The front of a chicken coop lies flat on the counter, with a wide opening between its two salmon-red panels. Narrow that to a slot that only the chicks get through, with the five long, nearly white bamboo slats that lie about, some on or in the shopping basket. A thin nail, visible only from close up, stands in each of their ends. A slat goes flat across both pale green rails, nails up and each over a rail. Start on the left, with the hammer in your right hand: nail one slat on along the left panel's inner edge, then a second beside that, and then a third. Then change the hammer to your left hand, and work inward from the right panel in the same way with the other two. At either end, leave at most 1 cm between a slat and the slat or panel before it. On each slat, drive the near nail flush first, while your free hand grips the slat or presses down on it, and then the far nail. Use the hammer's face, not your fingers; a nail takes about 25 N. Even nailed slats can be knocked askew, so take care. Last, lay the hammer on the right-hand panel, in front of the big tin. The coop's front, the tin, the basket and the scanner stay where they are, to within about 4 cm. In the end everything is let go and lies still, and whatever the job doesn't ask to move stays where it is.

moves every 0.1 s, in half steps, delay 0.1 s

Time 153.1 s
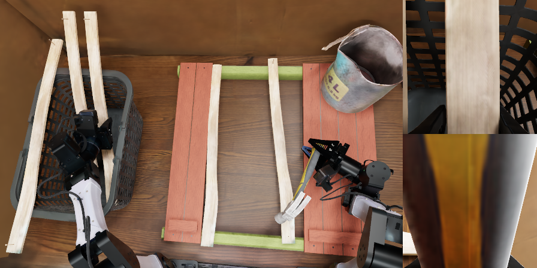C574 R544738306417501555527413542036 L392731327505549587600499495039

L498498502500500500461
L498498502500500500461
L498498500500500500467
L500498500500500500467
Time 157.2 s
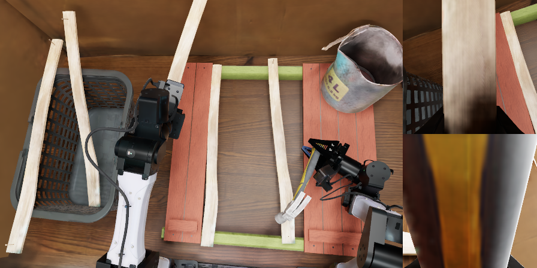C574 R544738306417501555527413542036 L452699321494578563593527475034

L527540480499488490490
L537552478499488488490
L525538481500490492490
L523538483500488492490
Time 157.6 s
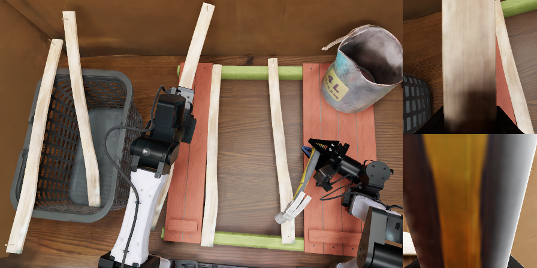C574 R544738306417501555527413542036 L458709320496581559595521478034

L527542484500488492490
L535556482497488490490
L525540484500490492490
L523540487500488492490
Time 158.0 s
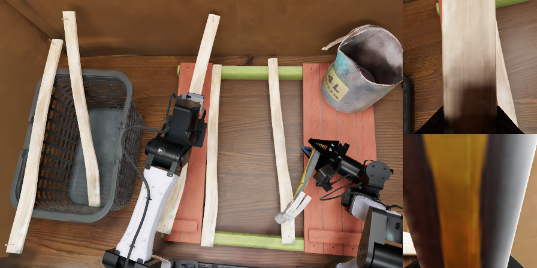C574 R544738306417501555527413542036 L464718318497583556597517480034

L527548488498488492490
L537564484496488492490
L527552486496490496490
L525560486494490496490
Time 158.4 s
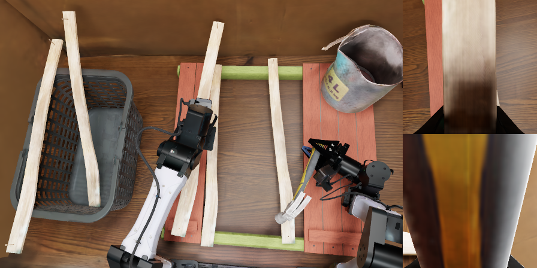C574 R544738306417501555527413542036 L470725316499584554598512484034

L527570490494488496490
L535588488490488497490
L525574486490490499490
L525572486490490497490
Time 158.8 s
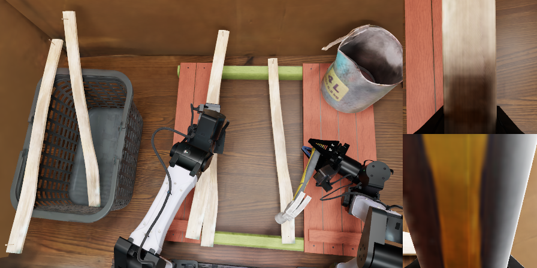C574 R544738306417501555527413542036 L476735315499586550599509487034

L529570488494488496490
L537584486492488494490
L525572483490490499490
L521574483490490499490
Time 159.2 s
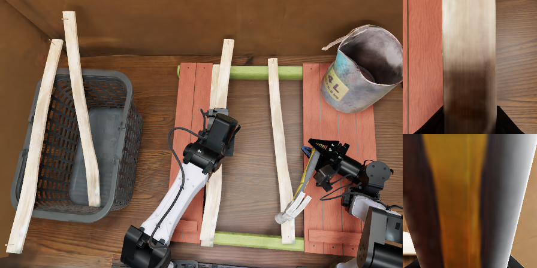C574 R544738306417501555527413542036 L482745314500588547599505490034

L523570485494490496490
L527576482492490496490
L519568479490492499490
L511560483494494500490
